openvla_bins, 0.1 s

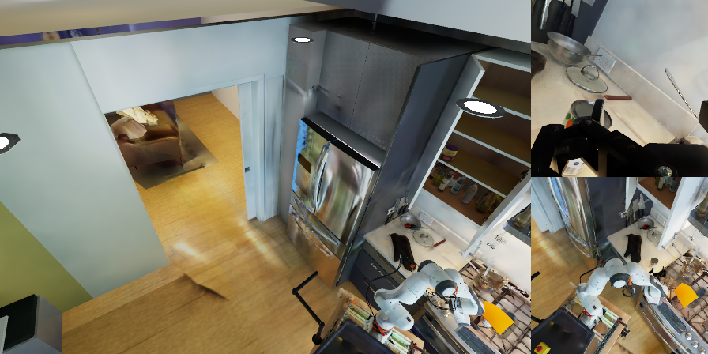R 1378 746 1913, 31 -59 74, 85 -18 -50, 88. Camera 2027, 0 -76 -65

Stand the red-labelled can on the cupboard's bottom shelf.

122 136 139 130 126 144 255
